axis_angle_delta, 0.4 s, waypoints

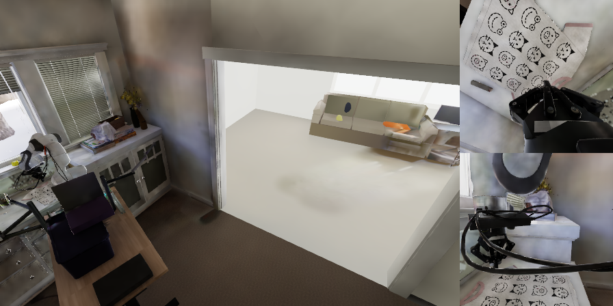R 528 220 100, 1 -3 -100, 54 84 -2, 0. Camera -2008 -5 1477, 63 -58 -52, -68 -73 0

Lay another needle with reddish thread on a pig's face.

position: -0.8 3.3 -7.2; rotation: 0.08 -0.86 0.50 1.6; gripper: 0.0
